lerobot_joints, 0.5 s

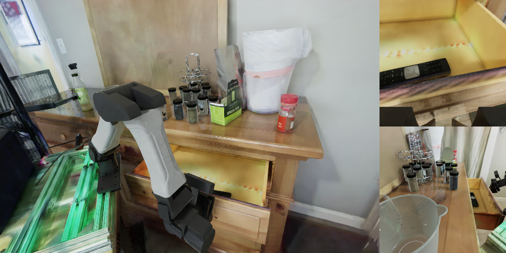R joints -58 136 61 -18 -58 -95, 274 -215 -184, 70 46 -54, 57 -82 4, 25. Camera 138 -588 360, 25 85 -46, 94 -33 -9
{"j1.pos": -58.2, "j2.pos": 135.6, "j3.pos": 60.9, "j4.pos": -17.6, "j5.pos": -57.5, "j6.pos": -95.2, "grip.pos": 33}

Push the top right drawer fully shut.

{"j1.pos": -42.7, "j2.pos": 136.6, "j3.pos": 52.5, "j4.pos": 10.8, "j5.pos": -64.8, "j6.pos": -70.6, "grip.pos": 33}
